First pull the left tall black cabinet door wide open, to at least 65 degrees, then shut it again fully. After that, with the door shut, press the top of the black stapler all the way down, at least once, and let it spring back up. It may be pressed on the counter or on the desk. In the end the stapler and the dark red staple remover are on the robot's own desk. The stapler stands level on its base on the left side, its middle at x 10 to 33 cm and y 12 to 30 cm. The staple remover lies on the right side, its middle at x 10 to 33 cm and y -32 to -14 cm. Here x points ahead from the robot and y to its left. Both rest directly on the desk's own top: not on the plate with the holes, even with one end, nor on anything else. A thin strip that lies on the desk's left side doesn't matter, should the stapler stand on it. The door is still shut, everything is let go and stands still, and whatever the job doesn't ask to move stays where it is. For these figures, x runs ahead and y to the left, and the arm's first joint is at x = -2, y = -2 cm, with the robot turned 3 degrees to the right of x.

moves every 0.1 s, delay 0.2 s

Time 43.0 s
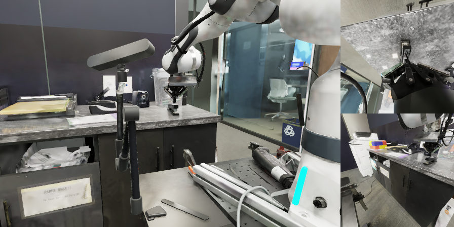C512 R506545542492591541402500480007e553453411

R499507501500500500540
R498503502501500500539
R499497501501500500530
R501499500500501500521
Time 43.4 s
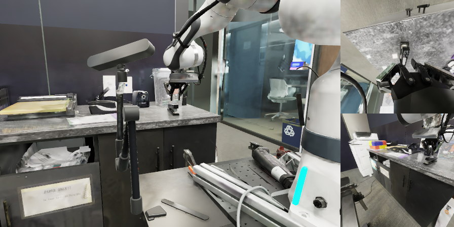C512 R506543540491591541402500480042e554447409

R501501500500500500512
hold
hold
hold
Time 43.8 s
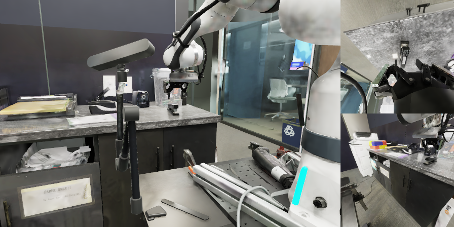C512 R506542540492591541402500480067e554448409

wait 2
R499512505
R498523510
R497531514
R496525514
R497513509
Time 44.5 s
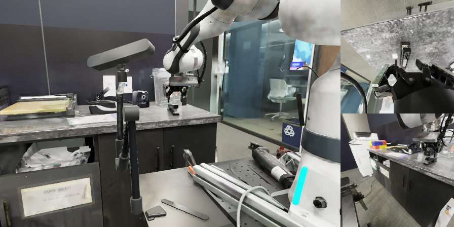C512 R506549542491591541402500480067e554453411

R499510507
R499511506
R498513506
R498511505
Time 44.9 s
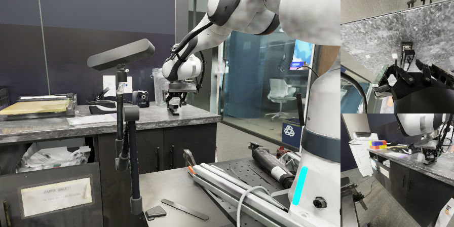C512 R505556546491590542402500480067e553462413

R499506504
R499504503
R498506502
R498506502
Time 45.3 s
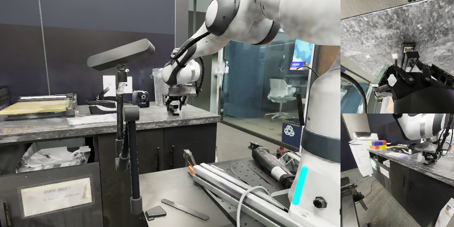C512 R505560548491590542402500480067e552469414

R499506503
R499504502
R498501501500500500460
R499499500500500500460
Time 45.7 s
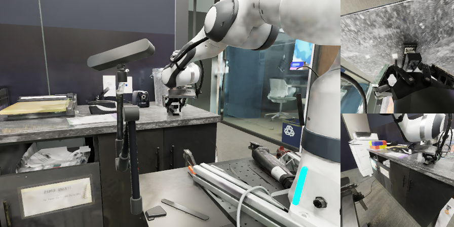C512 R505562549491590542402500480067e551472414

R499499500500500500460
R500500499499500500460
R500500499499500500460
R500500500500500499463
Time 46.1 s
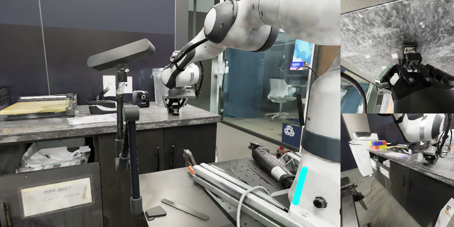C512 R504563549491590542402500480041e551473414

R500500500500500500464
R500500500500500500464
hold
hold
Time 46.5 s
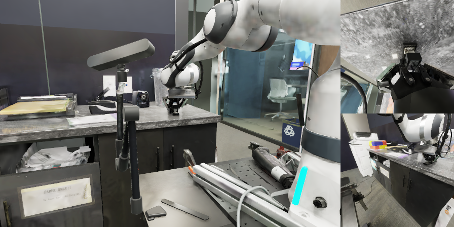C512 R504563549491591541402500480036e551473414

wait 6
R500486500
R500471499
R501453496
R502447491
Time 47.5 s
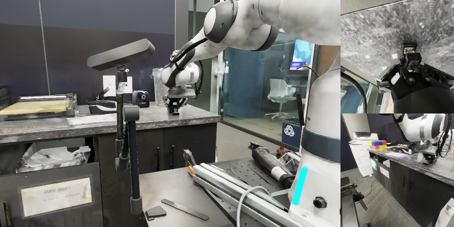C512 R505560549491590542402500480036e551471414

R502470492
R500493496
R499506501
R499500503
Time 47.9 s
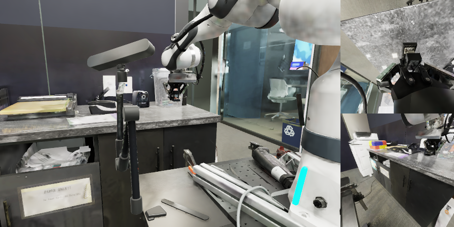C512 R505544546491591541402500479036e553457412

R499493502
R499496500
hold
hold
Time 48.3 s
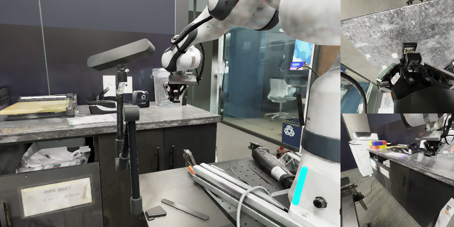C512 R505545547491591541402500480036e553458412

hold
hold
hold
hold
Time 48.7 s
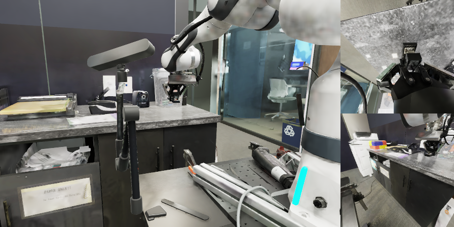C512 R505545547491591541402500480036e553458412

R500499500e500499500
R500498499501501499490e500496499
R499496497e500492498
R497493493502501498490e501487496
R496490491502502498490e501484495
R494489489503502498490e502481494
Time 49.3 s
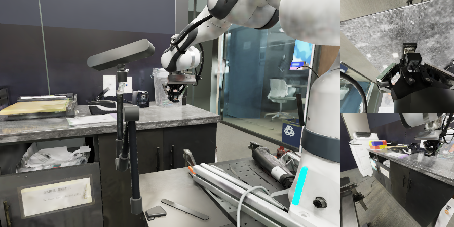C512 R505544546493590543402501481036e553457412

R492488487503502499490e503480493
R491487485505502499490e503477491
R490485481505501498490e504474489
R487485477505500499490e504472488
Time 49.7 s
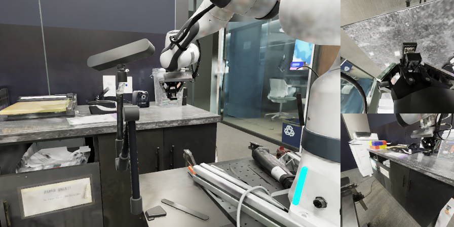C512 R501539542496588547401505484036e553449409

R485484473506500500490e504471486
R483484469506499500490e505470484
R482485463506498500490e505470482
R480485459506497501490e506470480
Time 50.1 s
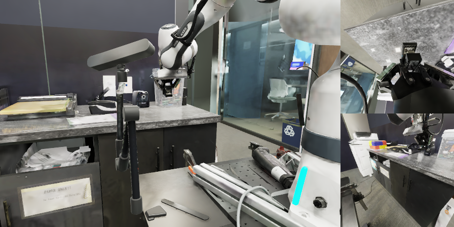C512 R495533533498584555401507485036e553439404

R481487454506496502490e506469478
R482491449505495503490e506470476
R483493443504494503490e506471474
R485495438503494503490e506472472
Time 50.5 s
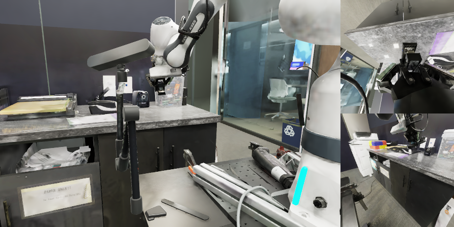C512 R486527516493579561402507480036e555427396

R488498434502493503490e506473471
R492502431501492503490e506475470
R498507429499492503490e506477470
R504509427498493502490e506478468
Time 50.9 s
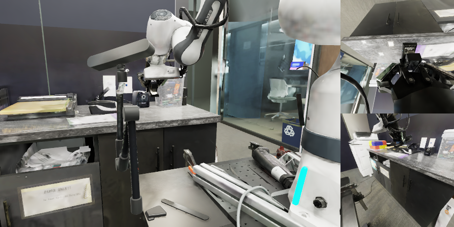C512 R478526490483576563405503470036e556416385

R509511427497493501490e505480467
R514513427497493500490e505482467
R519515429496493500490e505484468
R524516433495494499490e505486469
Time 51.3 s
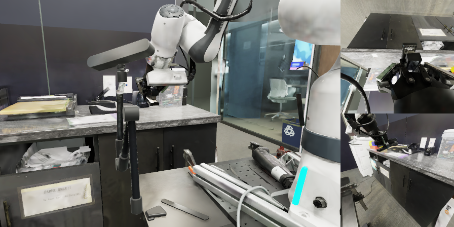C512 R479532459474578557409499459036e558408372

R529516437494495498490e504488470
R531516442495496497490e504490471
R532515446495496496490e503491472
R532513452495497496490e503493474
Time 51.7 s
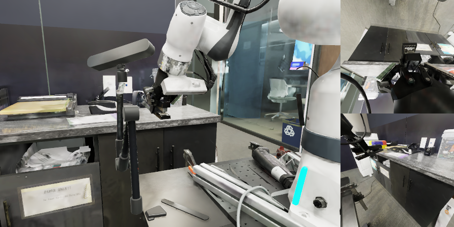C512 R489540431471583547413497451036e560403360

R532511458495498496490e503494477
R531510465497498497490e502496479
R526508471497498497490e501497482
R520506478498499497490e501498486
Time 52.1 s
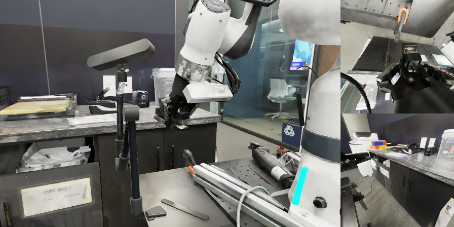C512 R503546411474588539415498448036e561400351

R515503486498500498490e501498490
R510502492e501499493
R503499498e500500496
R498498500
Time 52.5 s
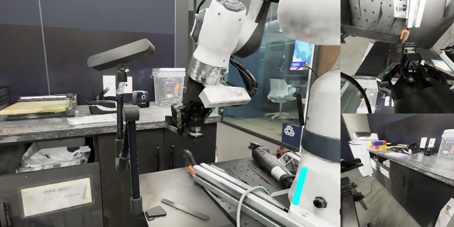C512 R511549402477590536415499447036e561399346

R499499500
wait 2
R495506489
R490513478
R487518470
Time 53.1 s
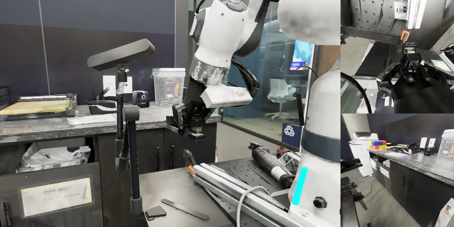C512 R511549401477590536415499447036e561399346

R487519472
R487517475
R487518474
R487518473
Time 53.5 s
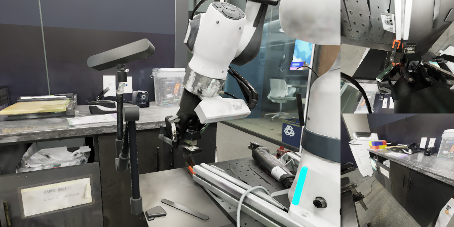C512 R506555390477590536415499447036e558400347

R488518473
R493511484
R495513489
R496515491
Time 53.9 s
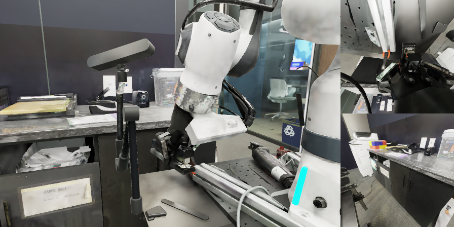C512 R501562379476590536416499446036e554402353

R494519487
R495511493
R498508499
R500509499
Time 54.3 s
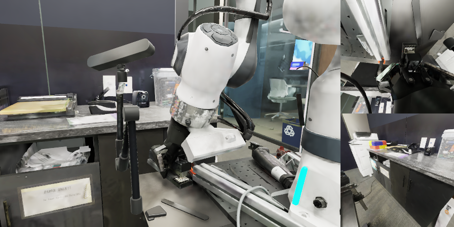C512 R499568375477591536415499447036e551405360

R500512498
R499511499
R499508500e500508518
R500507499e501508518
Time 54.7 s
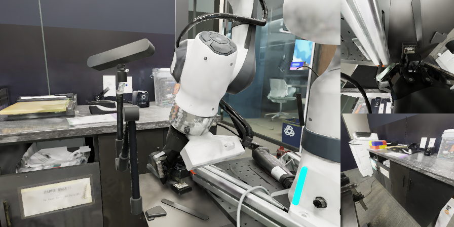C512 R499571375477590536415499447036e549407366

R501508500
R501508500
R499505499
R499502499
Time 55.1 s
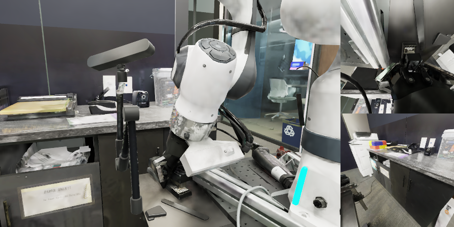C512 R499574375477590536415499447036e549410372

R500500500
hold
hold
R501500500500500499520
R501500500500500499520
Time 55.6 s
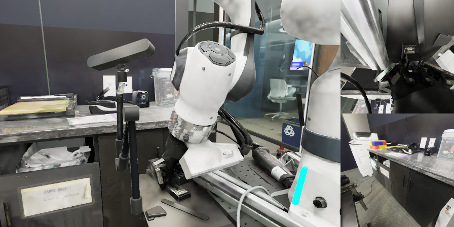C512 R498575375477590536415499447036e549411373

R500500500500500500520
R500501499500500500513
hold
hold
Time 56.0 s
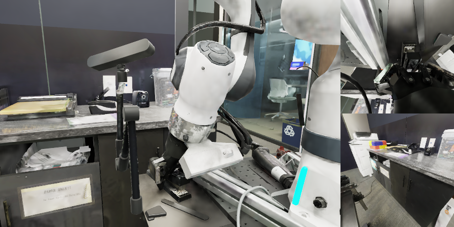C512 R498575375477590536415500447054e548410373

hold
hold
hold
hold
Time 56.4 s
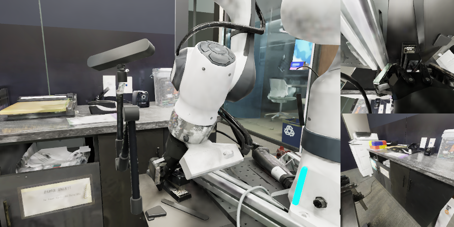C512 R498575375477590536415500447056e549410371

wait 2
R500485500
R500470500
R501453505
R504449508
R506460515500500499532
R507471520499500499532
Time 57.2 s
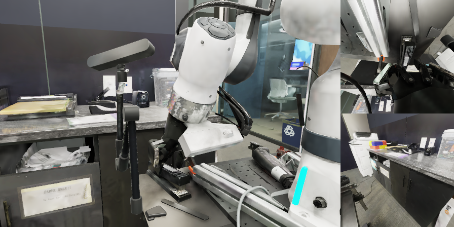C512 R498562376477590536415500447056e553402354

R506489513499500499530
R504497505499500500521
R501501497500500500512
hold
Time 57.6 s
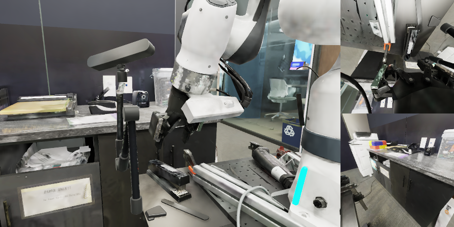C512 R500552382477591536415500447081e558399338

hold
hold
hold
hold
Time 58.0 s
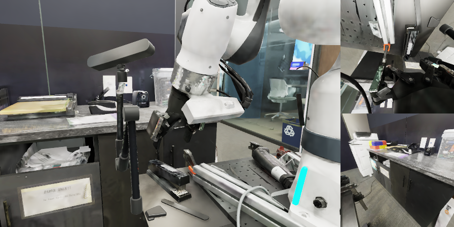C512 R500552381477591536415500447089e558399338

hold
hold
hold
hold
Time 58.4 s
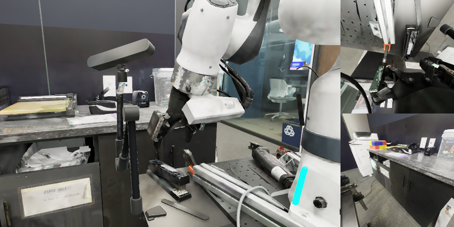C512 R500552382477591536415500447089e558399338

hold
hold
hold
hold
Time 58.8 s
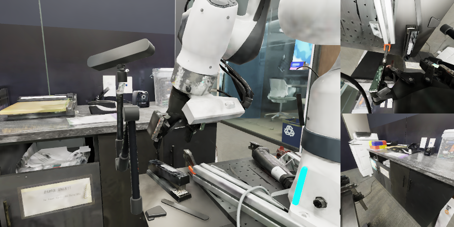C512 R500552382477591536415500447089e558399338

hold
hold
hold
hold
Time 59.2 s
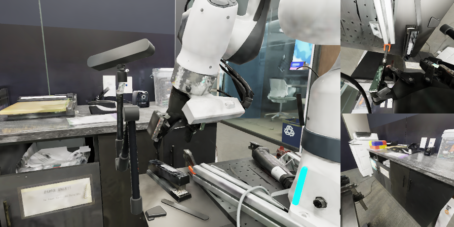C512 R500552381477591536415500447089e558399338

hold
hold
hold
hold
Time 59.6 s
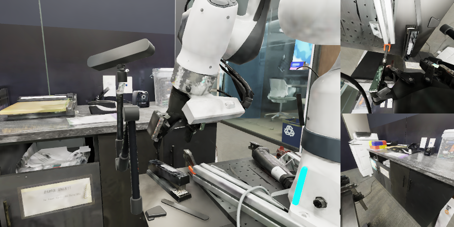C512 R500552381477591536415500447089e558399338

done
